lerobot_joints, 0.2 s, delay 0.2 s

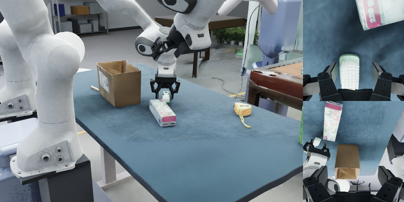R joints 4 -21 -39 -140 26 99 9, 354 -338 306, 4 71 -70, -100 6 0, 76. L joints -18 38 -14 -105 37 137 23, 565 -40 29, 13 23 -96, -82 58 3, 53. Camera -253 -1166 539, 52 78 -36, 83 -55 -1
{"right_j1.pos": 4.2, "right_j2.pos": -21.4, "right_j3.pos": -38.8, "right_j4.pos": -139.6, "right_j5.pos": 26.5, "right_j6.pos": 98.8, "right_j7.pos": 8.8, "right_grip.pos": 90, "left_j1.pos": -17.7, "left_j2.pos": 38.4, "left_j3.pos": -14.2, "left_j4.pos": -105.2, "left_j5.pos": 36.6, "left_j6.pos": 136.7, "left_j7.pos": 23.3, "left_grip.pos": 62}

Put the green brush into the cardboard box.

{"right_j1.pos": 4.2, "right_j2.pos": -21.4, "right_j3.pos": -38.8, "right_j4.pos": -139.6, "right_j5.pos": 26.5, "right_j6.pos": 98.8, "right_j7.pos": 8.8, "right_grip.pos": 90, "left_j1.pos": -17.7, "left_j2.pos": 39.4, "left_j3.pos": -13.8, "left_j4.pos": -104.6, "left_j5.pos": 37.1, "left_j6.pos": 138.6, "left_j7.pos": 22.7, "left_grip.pos": 62}
